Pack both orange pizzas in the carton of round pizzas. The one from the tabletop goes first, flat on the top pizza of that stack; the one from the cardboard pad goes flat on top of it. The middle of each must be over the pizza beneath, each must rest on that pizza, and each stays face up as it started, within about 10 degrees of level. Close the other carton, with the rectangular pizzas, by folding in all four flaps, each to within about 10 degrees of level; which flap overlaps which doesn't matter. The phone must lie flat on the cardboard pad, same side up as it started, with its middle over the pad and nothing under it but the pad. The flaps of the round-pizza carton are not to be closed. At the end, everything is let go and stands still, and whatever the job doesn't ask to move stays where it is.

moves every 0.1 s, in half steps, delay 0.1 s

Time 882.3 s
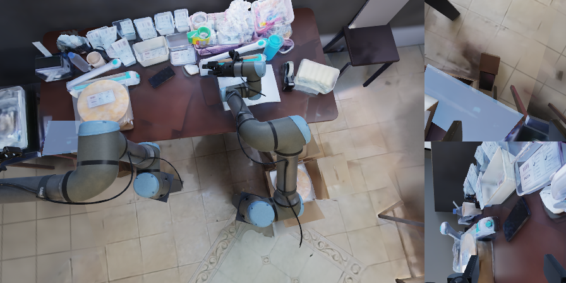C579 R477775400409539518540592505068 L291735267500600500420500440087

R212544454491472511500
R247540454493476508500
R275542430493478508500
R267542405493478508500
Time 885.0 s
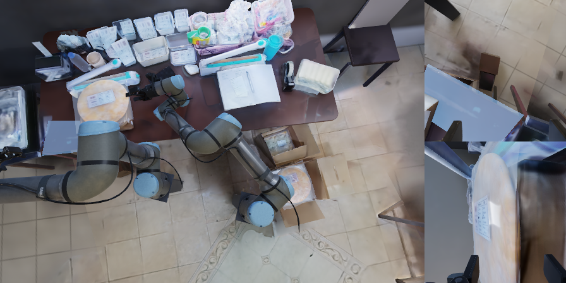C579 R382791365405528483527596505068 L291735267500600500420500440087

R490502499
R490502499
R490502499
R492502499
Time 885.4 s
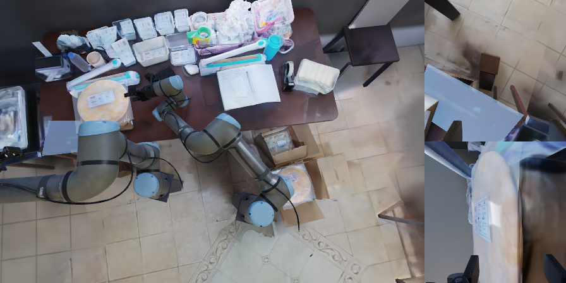C579 R380791365405528483527596505068 L291735267500600500420500440087

R492502501
R492502499
R492502499
R494502498
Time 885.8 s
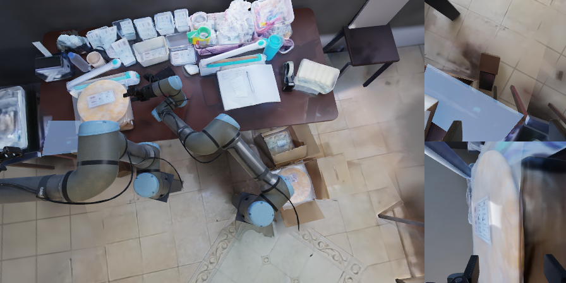C579 R379791365405528483528596505068 L291735267500600500420500440087

R494502500
R496502500
R494502500
R494502498
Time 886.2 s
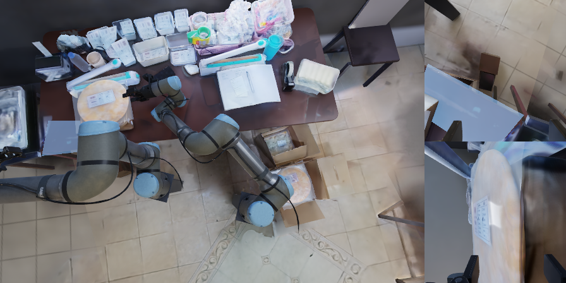C579 R378792365405528483527596505068 L291735267500600500420500440087

R494502498
R496500498
R496500500
R494502500
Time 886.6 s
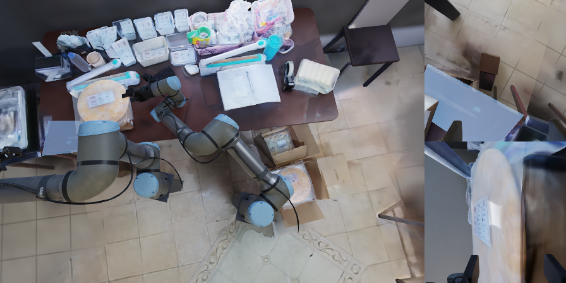C579 R377792364405528483528596505068 L291735267500600500420500440087

R494502498
R496502498
hold
hold
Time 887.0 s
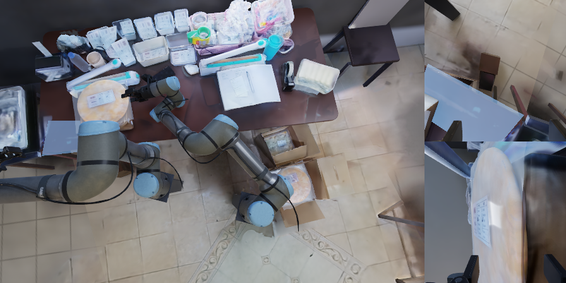C579 R376792364405528483528596505068 L291735267500600500420500440087

hold
R500500500500502500460
R500500500500500500460
R500498500500500500460
R500494500500500502460
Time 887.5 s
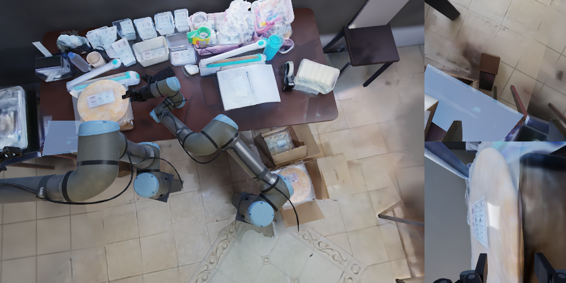C579 R376792364405528483528596505036 L291735267500600500420500440087

R502500502500502500464
R500500502500500500474
R500502502500500500481
R500496500500500502481
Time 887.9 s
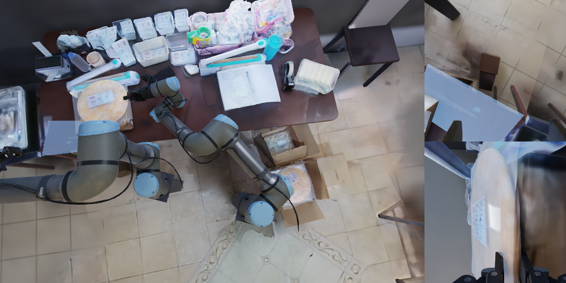C579 R376792364405528484527596505019 L291735267500600500420500440087

R502502500500500500481
R500504500
hold
hold
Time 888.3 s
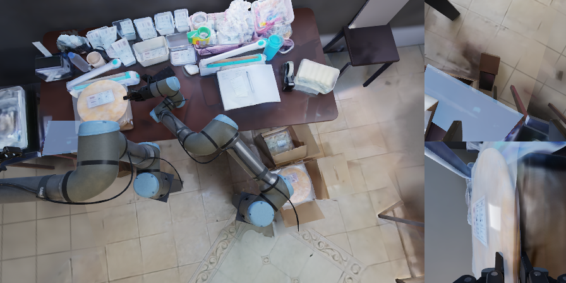C579 R376793364405528484528596504019 L291735267500600500420500440087

hold
R512498503
R522498505
R532498506
R530498506
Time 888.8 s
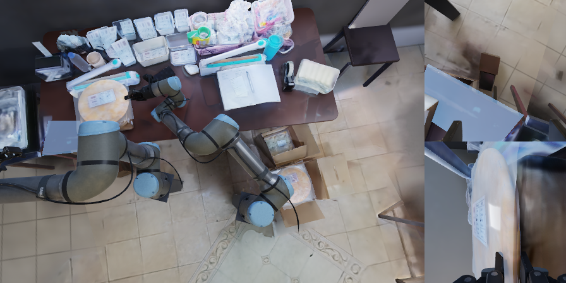C579 R379792365405528484527596504019 L291735267500600500420500440087

R532498506
R530498504
R520498503
R518498503
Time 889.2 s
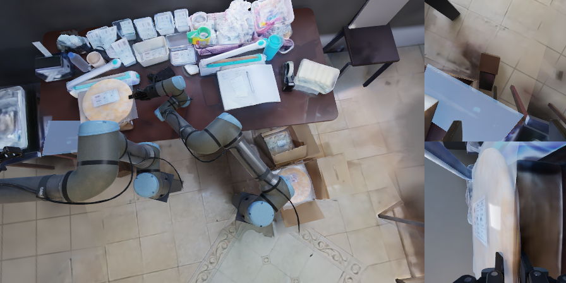C579 R384792366405528484527596504019 L291735267500600500420500440087

R520498503
R522498503
R510498501
hold
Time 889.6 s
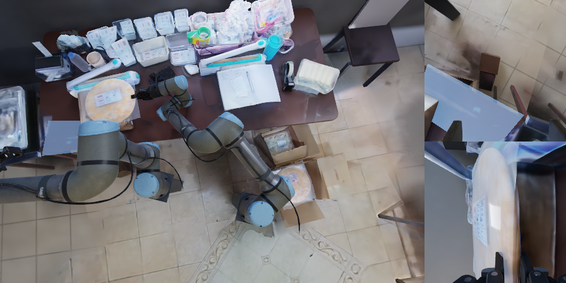C579 R387792366405528484527596504019 L291735267500600500420500440087

R500498500500500500540
R500498500500500500540
R500498500500500500540
R500498500500500500540
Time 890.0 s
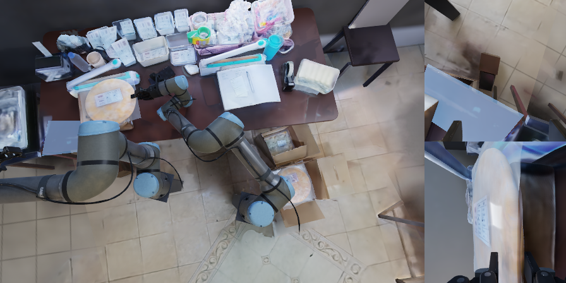C579 R387792366405528484527596504041 L291735267500600500420500440087

R500500500500500500540
R500500500500500500535
R500500500500500500522
R500500500500500500510
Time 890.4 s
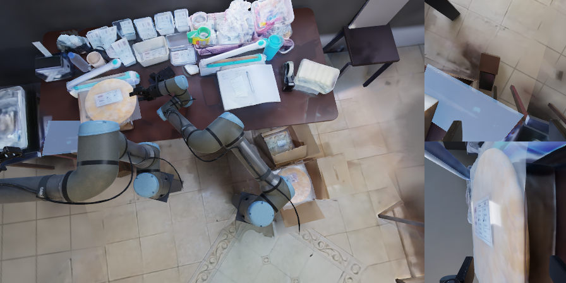C579 R387792366405528484527596504088 L291735267500600500420500440087

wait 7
R494500498
R486500497
R482500497
R480506495
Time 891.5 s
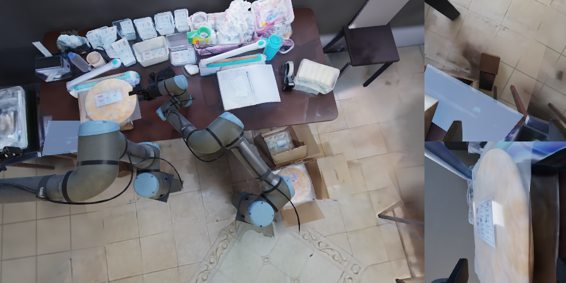C579 R386791366405527484527596505087 L291735267500600500420500440087

R484508497
R484508495
R488508497
R490508497
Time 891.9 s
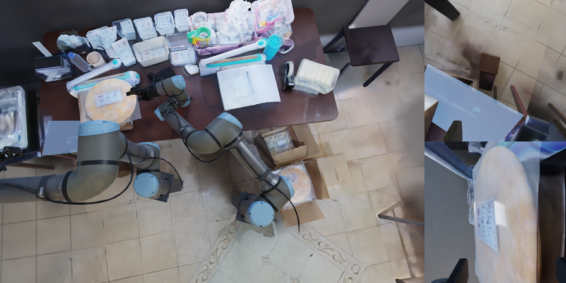C579 R383791366405527484527596505087 L291735267500600500420500440087

R490508497
R490508497
R490508497
R490508497
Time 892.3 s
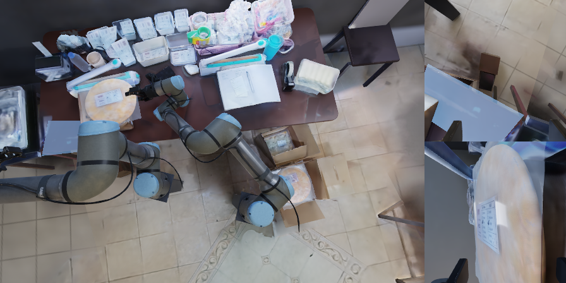C579 R382791366405527484527596505087 L291735267500600500420500440087

R490508497
R492506497
R492506497
R492508497
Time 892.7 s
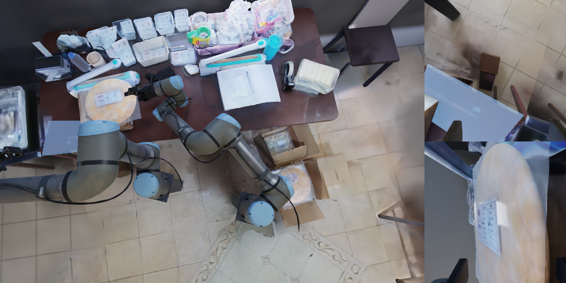C579 R381791365405528484527596505087 L291735267500600500420500440087

R492508497
R494508498
R494506498
R492506499
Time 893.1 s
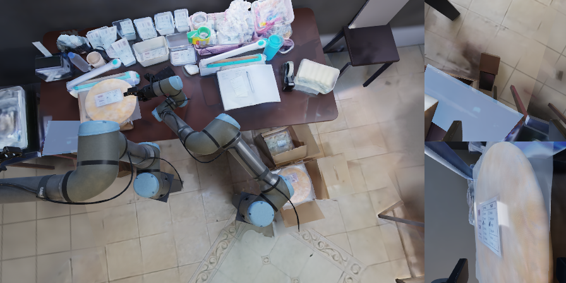C579 R380791365405527484527596505087 L291735267500600500420500440087

R492508497
R492508497
R494508496
R494508496
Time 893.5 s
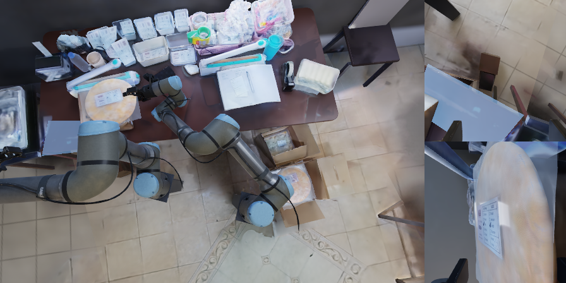C579 R379791365405527484527596505087 L291735267500600500420500440087

R496508498
R498508498
R498506498
R498508498
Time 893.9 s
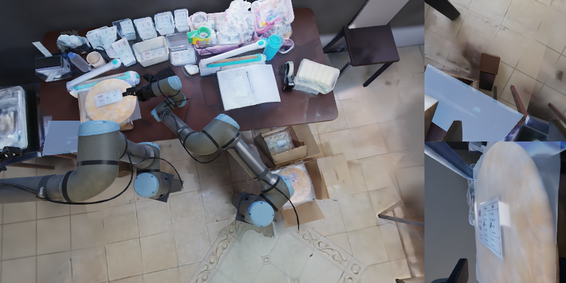C579 R378791365405528484527596505087 L291735267500600500420500440087

R498506498
hold
hold
hold
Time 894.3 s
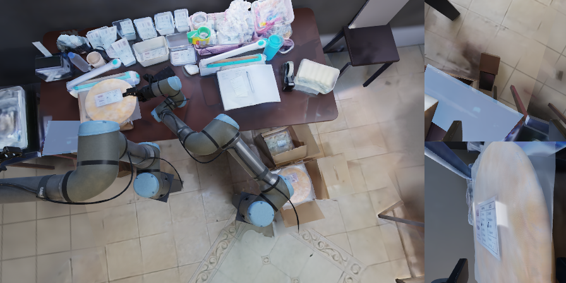C579 R378792365405528484527596504087 L291735267500600500420500440087

R502494500500500502489
R504490500500500504489
R506486502498500504479
R506486504498500504489
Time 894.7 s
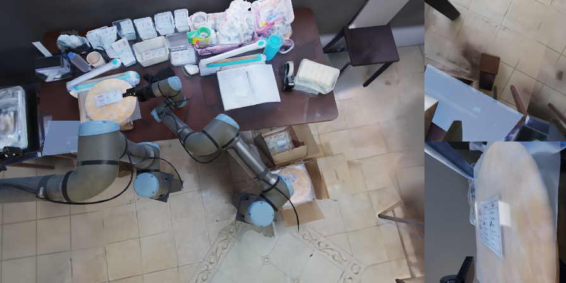C579 R378791364405526484526597504076 L291735267500600500420500440087

R506486504498500504479
R506486502500500506489
R506484502500500506479
R506484504500500506489
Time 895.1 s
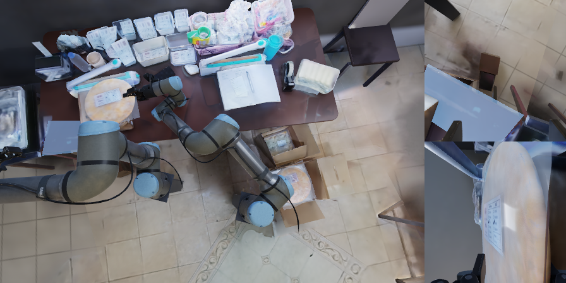C579 R379788365404523484523597504054 L291735267500600500420500440087

R508484503498500504478
R508486503498500504488
R508486503498500504478
R506482502500500506489
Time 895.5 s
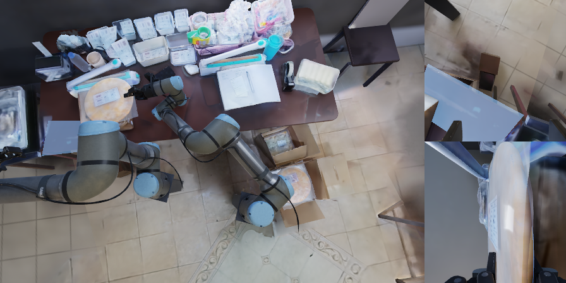C579 R380786365404520483520598503032 L291735267500600500420500440087

R506484502500500506479
R506484502500500506489
R508486503498500504479
R508486503498500504484
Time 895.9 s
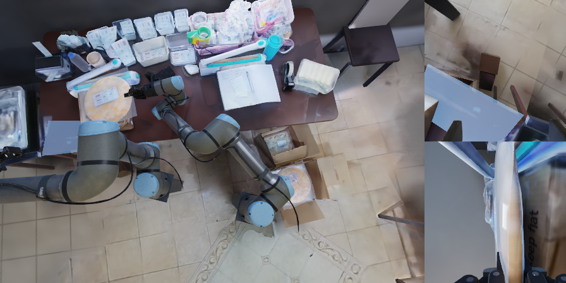C579 R381783365403517483517599503015 L291735267500600500420500440087

R508484494498498506485
R507480482500494506485
R507484482500494504490
R507484480500494504490
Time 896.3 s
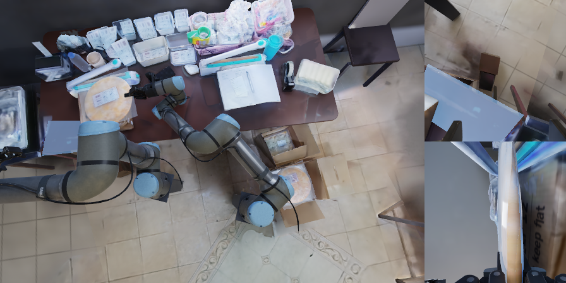C579 R382781363403514481514599502015 L291735267500600500420500440087

R507476480500494506490
R505476480500494506490
R505476478500494504490
R504474476500494504490
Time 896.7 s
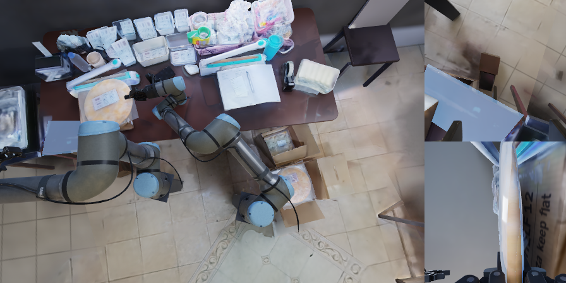C579 R383779359403512478512599502015 L291735267500600500420500440087

R506470472500494504490
R506470474500494504490
R508472473500494504490
R506472474500492504490
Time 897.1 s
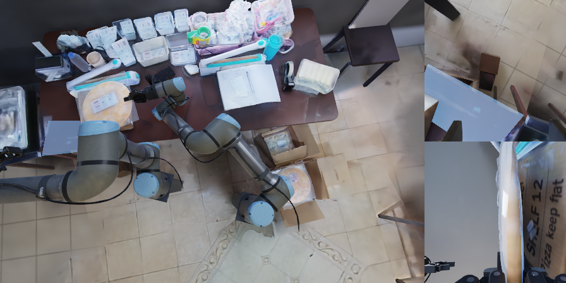C579 R384775355404510474510600502015 L291735267500600500420500440087

R504476476500494502490
R504474476500494502490
R506472476
R508470473500494504490
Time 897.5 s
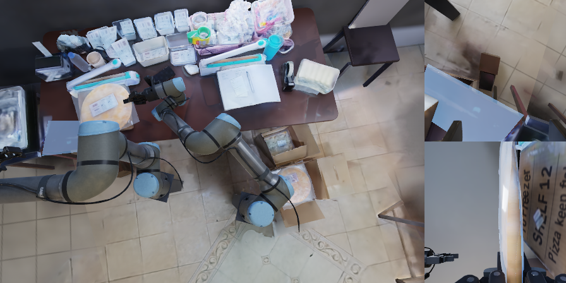C579 R385772350405509470509600502015 L291735267500600500420500440087

R507474478500494502490
R506476476500494502490
R504474476500494502490
R506472472500494504490
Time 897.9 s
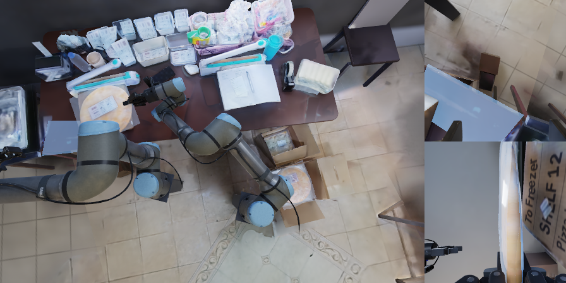C579 R386769346406508467508600502015 L291735267500600500420500440087

R507474478500494504490
R506474476500494502490
R506474476500494502490
R506472472500494502490
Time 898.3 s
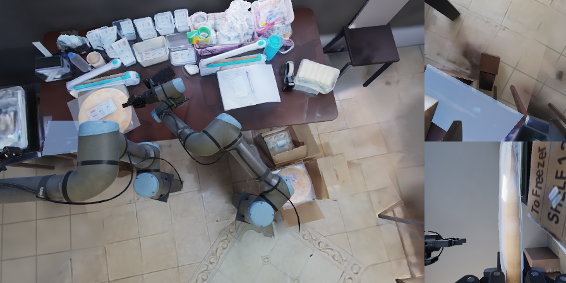C579 R387766341407506464506600501015 L291735267500600500420500440087

R507476478500494504490
R503482486
R502490496
hold
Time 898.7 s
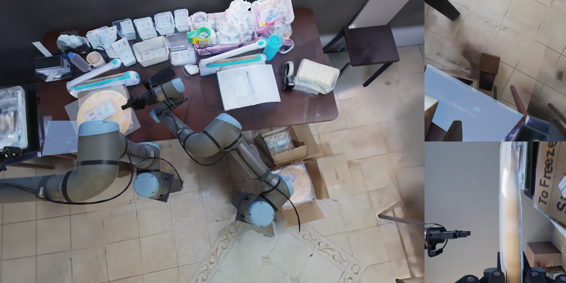C579 R388763339408505461505600501015 L291735267500600500420500440087

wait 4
R508492507502502500490
R530474534502506500490
R567446572502514498490
R607414609502520498490
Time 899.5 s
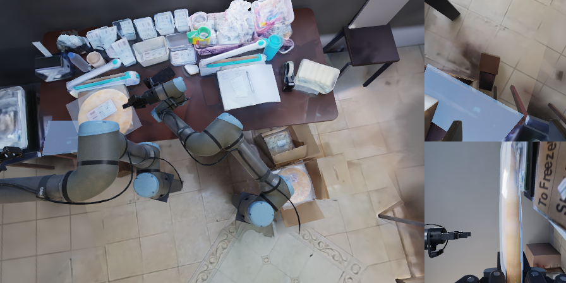C579 R392760344407506464505600502015 L291735267500600500420500440087

R649390633504528498490
R692368650504532500490
R736352655504538498490
R663398598504524500490
